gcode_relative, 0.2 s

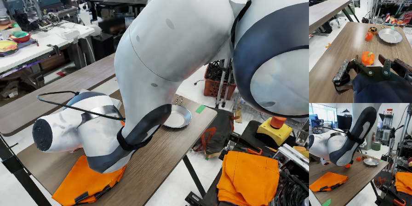R 696 62 44, 19 -75 -63, -97 -26 1, 80. Camera 254 406 586, 50 -60 -62, -77 -64 0

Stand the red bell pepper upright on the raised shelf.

G91 G1 X0.2 Y0.7 Z-0.4 A-0.1 B0.2 C0.0 S79.9
